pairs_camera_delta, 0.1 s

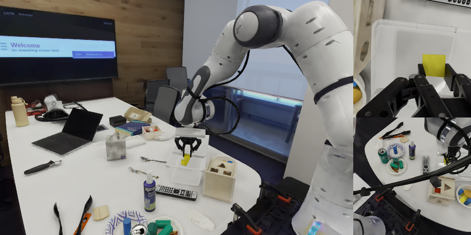R 55 192 1000, -3 94 33, -100 -5 7, 32. Camera 669, 3 -94 -33

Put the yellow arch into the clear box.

position x=-7 y=+47 z=+20 rotation rx=-0.3 ry=+0.2 rz=+0.4 grip=-32
